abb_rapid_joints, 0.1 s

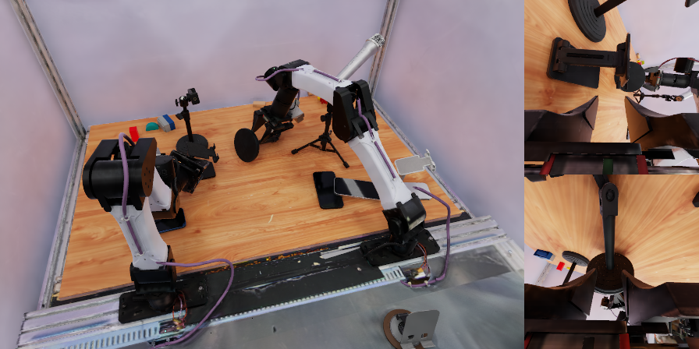R joints 21 145 137 -69 -17 88, 468 -36 78, 9 35 -93, -90 -38 -23, 45. L joints -10 92 18 57 13 -62, 352 172 77, 87 -38 -30, 9 -48 87, 49. Camera -403 163 779, 69 -16 -70, -23 -97 0
T_ROB_R: MoveAbsJ [21.3,144.7,136.9,-69.5,-17.2,88.4], vmax, fine, tool0;
T_ROB_R: g_MoveTo 44.7;
T_ROB_L: MoveAbsJ [-10.0,92.2,17.8,57.0,13.1,-62.1], vmax, fine, tool0;
T_ROB_L: g_MoveTo 48.5;

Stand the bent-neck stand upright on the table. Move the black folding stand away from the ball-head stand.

T_ROB_R: MoveAbsJ [21.8,145.0,132.3,-64.1,-17.5,88.9], vmax, fine, tool0;
T_ROB_R: g_MoveTo 44.5;
T_ROB_L: MoveAbsJ [-10.6,94.6,22.1,58.8,12.6,-62.4], vmax, fine, tool0;
T_ROB_L: g_MoveTo 47.9;
